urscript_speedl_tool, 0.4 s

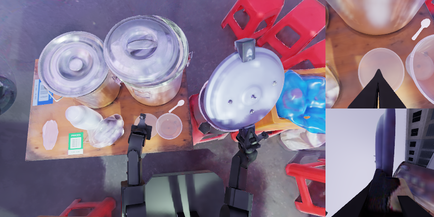R 374 852 110, -24 -72 66, -28 70 66, 29. L -107 1016 150, 11 82 56, 98 0 -19, 0. Camera 1068, -1 97 23, 100 1 0

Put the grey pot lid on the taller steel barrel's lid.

speedl(in_tool([-0.081, -0.042, 0.148, 0.02, -0.02, 0.03]), a=5) # right
rq_move(255) # right
speedl(in_tool([0.000, 0.000, 0.000, 0.00, 0.00, 0.00]), a=5) # left
rq_move(255) # left
